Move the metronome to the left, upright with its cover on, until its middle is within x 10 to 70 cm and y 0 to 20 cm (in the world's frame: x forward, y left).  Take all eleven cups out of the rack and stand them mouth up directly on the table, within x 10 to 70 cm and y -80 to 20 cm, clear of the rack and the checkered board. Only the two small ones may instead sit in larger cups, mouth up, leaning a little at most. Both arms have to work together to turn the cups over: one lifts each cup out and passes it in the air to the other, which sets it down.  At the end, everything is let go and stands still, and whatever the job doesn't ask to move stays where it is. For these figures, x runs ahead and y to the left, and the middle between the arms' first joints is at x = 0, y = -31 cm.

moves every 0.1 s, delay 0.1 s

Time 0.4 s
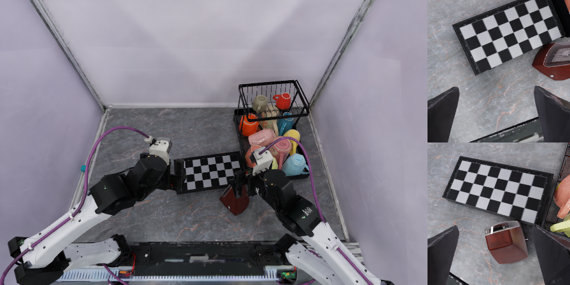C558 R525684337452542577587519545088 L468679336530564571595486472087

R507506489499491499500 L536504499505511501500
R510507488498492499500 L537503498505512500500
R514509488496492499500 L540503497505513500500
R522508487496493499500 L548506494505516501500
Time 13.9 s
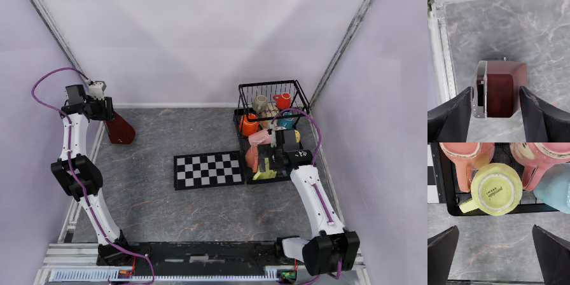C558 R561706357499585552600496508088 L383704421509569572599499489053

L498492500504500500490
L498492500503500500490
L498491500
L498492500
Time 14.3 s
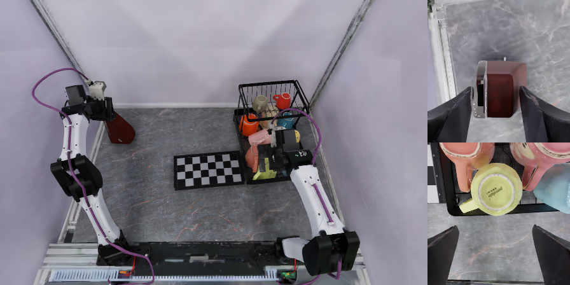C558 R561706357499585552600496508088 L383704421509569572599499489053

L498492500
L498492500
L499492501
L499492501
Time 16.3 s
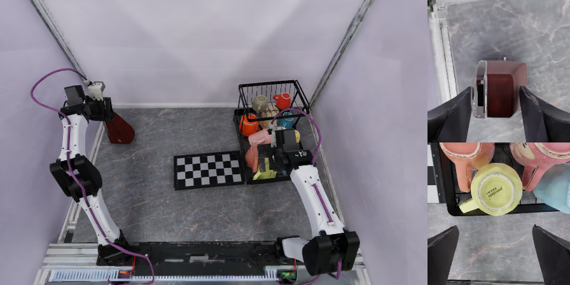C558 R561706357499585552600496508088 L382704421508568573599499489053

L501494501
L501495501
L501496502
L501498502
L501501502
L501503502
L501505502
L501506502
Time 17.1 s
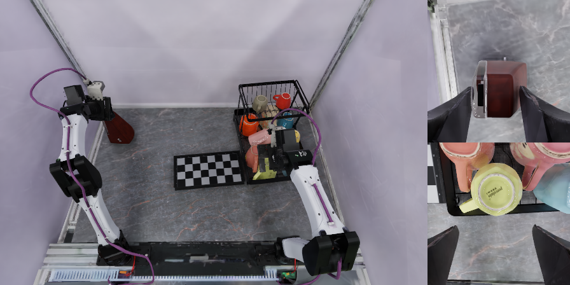C558 R561706357499585552600496508088 L382703421508568573599499489053

L501509503
L501511503
L500513503
L501513503
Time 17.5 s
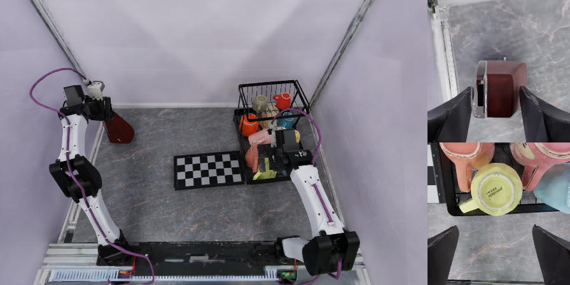C558 R561706357499585552600496508088 L382703420508568573599499489053

L501513502
L500500500500500500490
hold
hold
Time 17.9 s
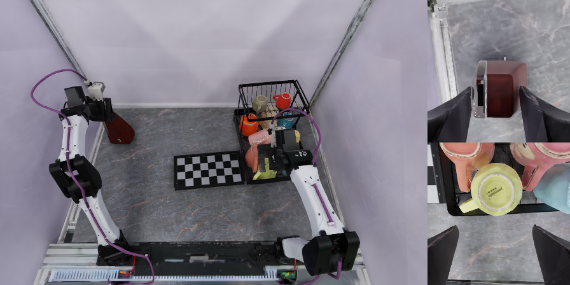C558 R561706357499585552600496508088 L382704420508568573599499489053

hold
hold
L500502501
L500502501
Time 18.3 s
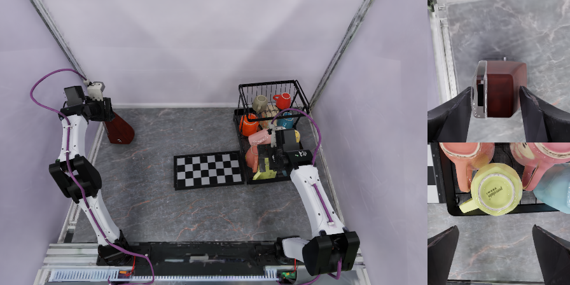C558 R561706357499585552600496508088 L382703420508568573599499489053

L500503501
L500503501
L501504502500500502490
L501505503500499504490
L504507503500499505490
L505508503500500505490
L509509503500501505490
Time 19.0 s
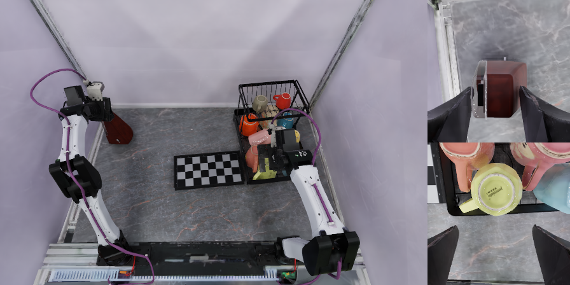C558 R561706357499585552600496508088 L381703420505568573600502492053

L512509502500502504490
L511508502500502503490
L508508500
L506508500
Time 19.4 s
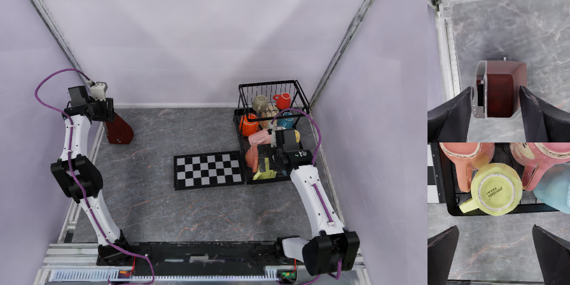C558 R561706357499585552600496508088 L382704421503569573599505491053

L505508500
L505508500
L505508499
L505508499
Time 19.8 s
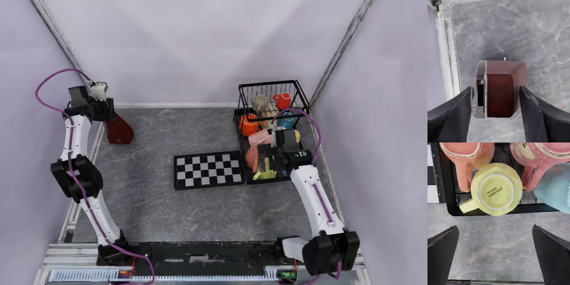C558 R561706357499585552600496508088 L382704421503568573599505491053

L505507499
L504507500
L503507500
L502506499
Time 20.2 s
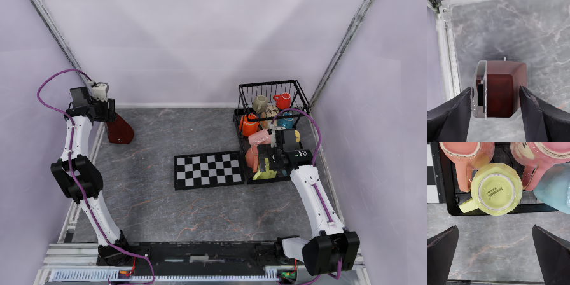C558 R561706357499585552600496508088 L383704421503568574599506490053

L501506499
L501506499
L501506499
L501506499
L501506499
L501506499
L501506499
L501506499
L501505499
L501505499
L501505499
L501505499
L501505499
L501505499
L501505499
L501505499
R500507511503499499500 L501504499498500499535
R499515521505499499500 L500505499498500499535
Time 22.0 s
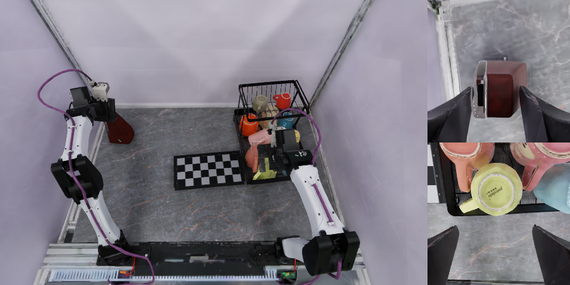C558 R561706357499585552600496508088 L383704421503567574599506490055

R499525527504499499500 L501504499498500499531
R500529530504499499500 L498504498
R501525528504500499500 L497497491496499499500
R500520524504500499500 L498490484494500498500
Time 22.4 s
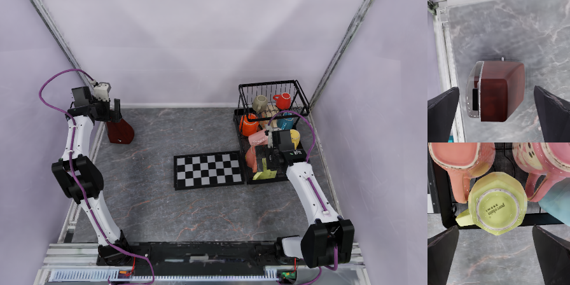C558 R560715361499586551600496509088 L385704421504568573599506489087

R501511519504500499500 L499475481494500498500
R501507515504500499500 L500464481496500497500
R502504510503500499500 L501463482497500497500
R502502508503500499500 L507468477497500492500
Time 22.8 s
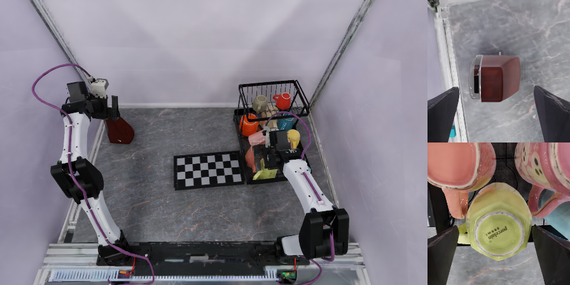C558 R560720365499586551600496509088 L386696418505569572599505488087

R502501507 L513474473495500488500
R502500506 L518473470495500484500
R503500505 L515472474498499486500
R503500505 L521471474499499483500
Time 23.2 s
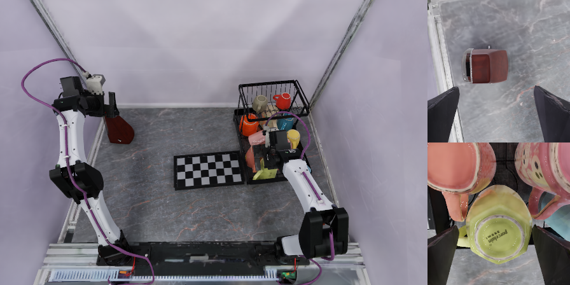C558 R560720365499586552599496509088 L390688413512570570599497487087

R502501504 L527472471499499480500
R502500503 L528470470499499480500
R502500502501501499486 L534471468499499478500
R502500501500501499486 L539474468499500476500
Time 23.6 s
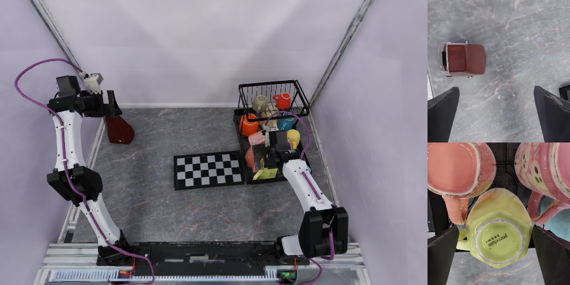C558 R560721366499585553599496510086 L396683408522569569597482487087

R502500500500501499489 L535482473498500478500
R500500499500500500479 L537484476498501478500
R500500499500500500479 L540484479500501477500
R500500499499500500479 L538486481500501479500
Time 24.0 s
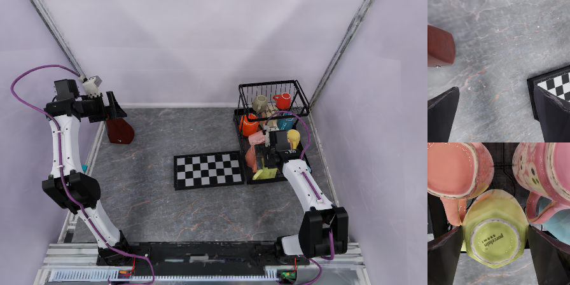C558 R560720367500585553599495509076 L405681400535567566592463489087

R501494497 L541484480500502478500
R501488494497500500490 L542480482502502477500
R501486493496500500490 L537483483502501480500
R501477492496500500490 L540485482501502478500
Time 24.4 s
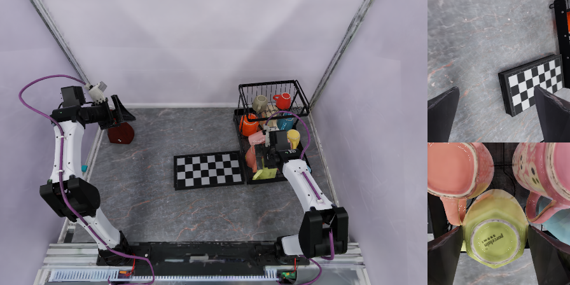C558 R560720366500585553599495509076 L417682394548562562583445490087

R501468493497500500490 L542483482501502477500
R501467494 L537485484501502479500
R499462493498499501490 L539485483501502478461
R497459492 L541483483501502477461
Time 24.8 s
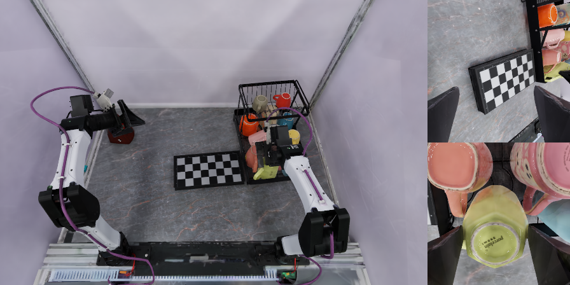C558 R560715366500586550599495509076 L428682389559554560571430492082

R497461492 L536485484501501479471
R495457489498499507490 L537483484501502478500
R493454485498499512490 L536482485502501478500
R492452485499499515490 L534484485502501478500
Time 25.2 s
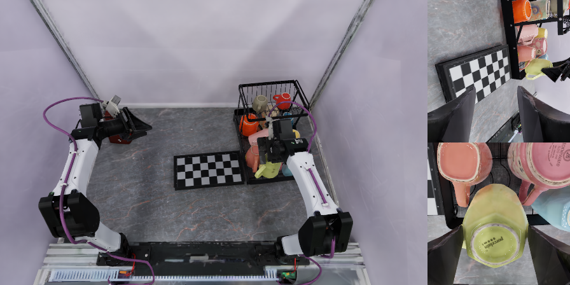C558 R561706364499588548599496509075 L439683384569544557557418494048

R489448488502500519490 L537485482501502477500
R484448489503501522490 L539483481501502477500
R482454490503501522490 L534484483502502479500
R478457492504501524490 L535485481501502479500
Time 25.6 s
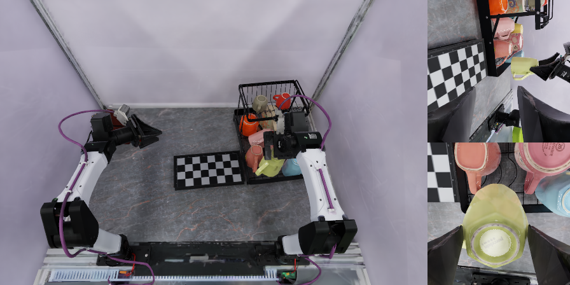C558 R561695362489587548599509507075 L451685378577532555540408498048

R474461493504501526490 L535485481502502478500
R473465493504500525490 L531486482501501479500
R469463495505500527490 L533484481502501477500
R465462497506500529490 L534480482502500475500
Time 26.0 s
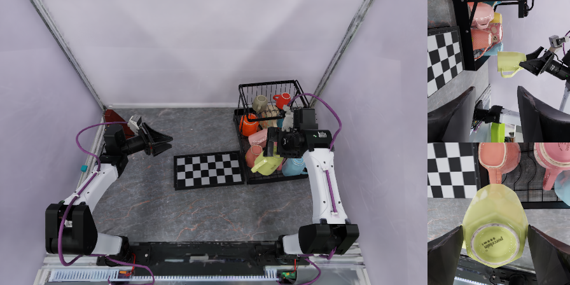C558 R557689360476584548597526503075 L462687372584520551522403502048

R467463497506500526490 L526479486504499479500
R463462499507501529490 L524486486502499483500
R460462500508501531490 L520496489500499487500
R455462502509501535490 L513502493499498491500
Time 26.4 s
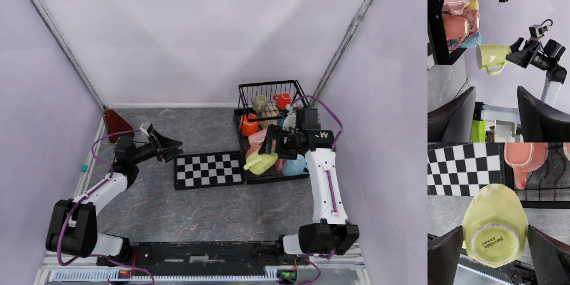C558 R551686360462579547590544499075 L473685366588506548505400503048

R452463502509501537490 L507503497498498494500
R450463503509500539490 L499499503500496496500
R448461505510500539490 L496497505501496498500
R448459505511499540490 L496499504501496498500
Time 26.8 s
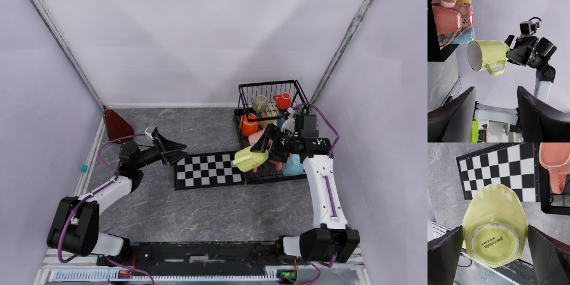C558 R542686361446567551575565493075 L476686363589502546500400504048

R446456505512498540490 L496501503500497499500
R446455504512497540490 L496501503
R448454503513497539490 L497501503
R449452503513497539490
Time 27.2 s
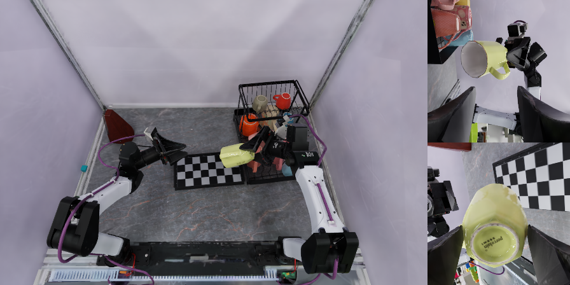C558 R529687363433550555553584488075 L476686364588501548499400504048

R452450502514497538490
R463447500515496531490
R468443499516496529490
R473443499516496527490
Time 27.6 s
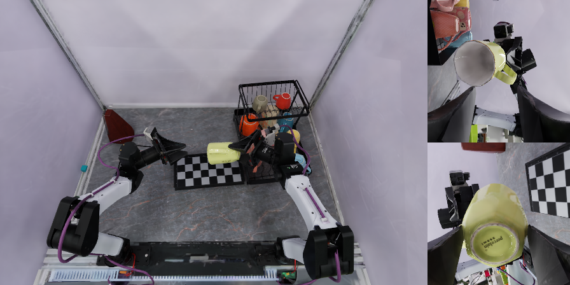C558 R518688365425531558529595486075 L476686364587501548499400504048

R474448498515496526490
R479456496513496520490
R484463497511497515490
R488467497510498512490
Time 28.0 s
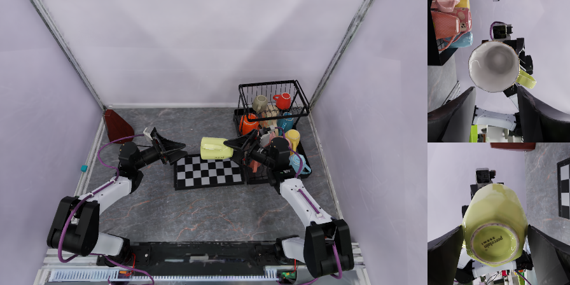C558 R512683365421515559512599490075 L476686364587501549499400504048

R489471496510497510490
R489476496508497508490
R489479495507497508490
R490479495507497507490
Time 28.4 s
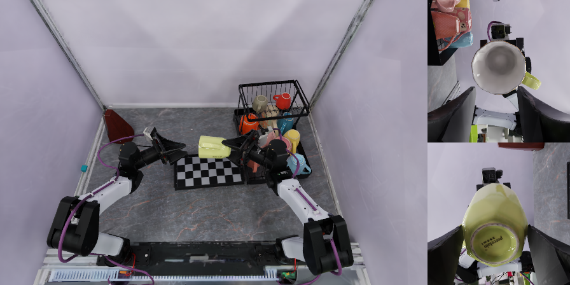C558 R510683366420511559507599491075 L476686364587501549499400504048

R491477495508497507490
R493475496509497506490
R494473496509498506490
R495472495509498505490
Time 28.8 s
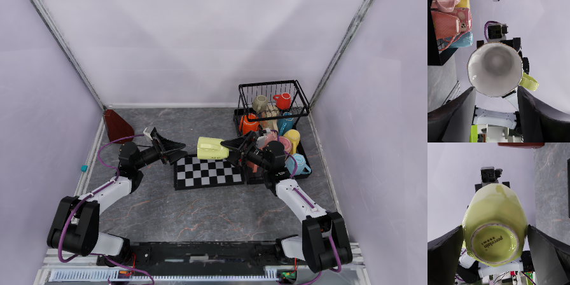C558 R509685365420510559505599489075 L476686364587501549499400504048

R495473495509497505490
R495473495509497505490
R496473495509497505490
R497476496508498504490
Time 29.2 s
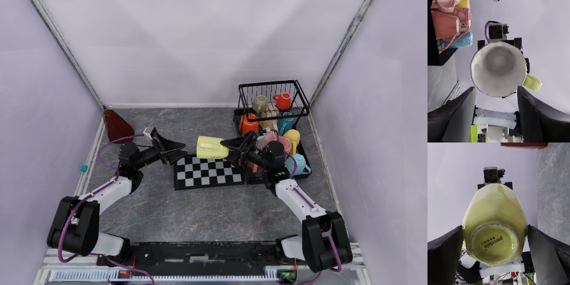C558 R508683365420508559503600491075 L476686364587501549499400504048

R498481497507498503490
R499485497505499501490
R499488497504499501490
R500491498
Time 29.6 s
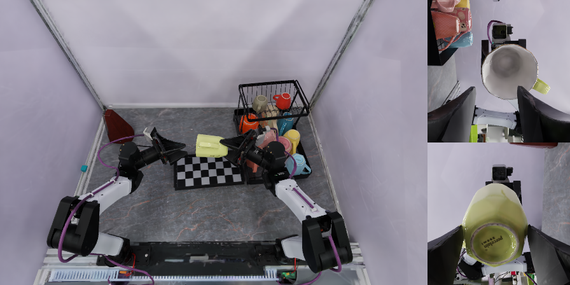C558 R507680365419503558501600495075 L476686364587501549499400504048

R500494500
R500497501
hold
R500501502
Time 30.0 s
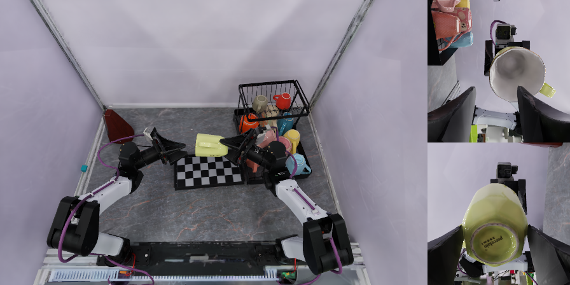C558 R507677364418501557500600498075 L476686364587501549499400504048

R501502501
R501502501
R500502501
R501502501
R501502501
R500502501
R500502501
R500502501
R500502501
R500502500 L510500503501503500500
R500502500 L519500506501505500500
R500502500 L528500508501507499500
R500502500 L533493509503507499500
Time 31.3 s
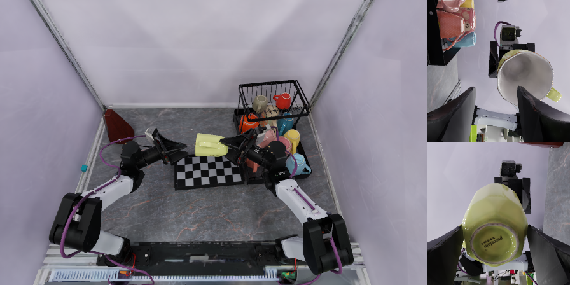C558 R507677364418501557500600498075 L477689366588504548500400507048

L526486505505505498500
L523483503506502498500
L520484501506500498500
L521484501506500498500
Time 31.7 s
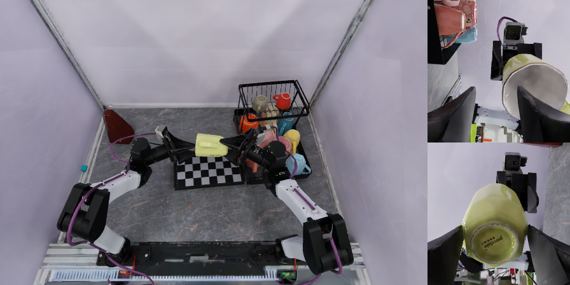C558 R507677364418502557500600497075 L484691367590505543501400508048

L517486501505500498500
L514486502505500498500
L512486502505500498500
L514486501506501498500
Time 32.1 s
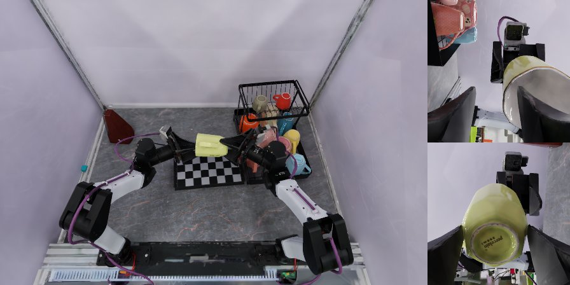C558 R507677364418502557500600497075 L488691367590505543501400508048

L515486500506501498500
L514487499505502497500
L514486498505502497500
L511485499506501497500
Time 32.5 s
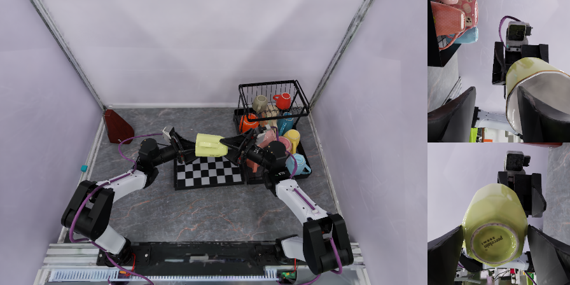C558 R507677364418502557500600497075 L491692366590506542502400509048

L509483500506501497500
L507482500506501497478
L506482501506501497478
L505483500506501497483
